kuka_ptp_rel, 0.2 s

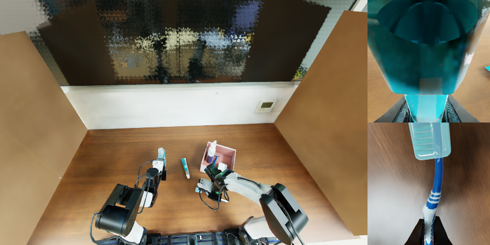R joints 29 85 41 -43 -4 -36, 194 -127 33, 2 10 -99, 92 -40 -3, 8. L joints -15 93 17 53 -4 1, 367 163 90, 91 -16 -39, -18 -98 -1, 29. Camera -64 55 897, 70 -4 -71, -5 -100 1

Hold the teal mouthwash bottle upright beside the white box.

R: PTP_REL {A1 0.20, A2 -0.13, A3 0.20, A4 -0.40, A5 0.05, A6 0.24}
R: GRIP(0.0)
L: PTP_REL {A1 -0.01, A2 -0.19, A3 0.16, A4 -0.21, A5 -0.06, A6 0.04}
L: GRIP(18.4)
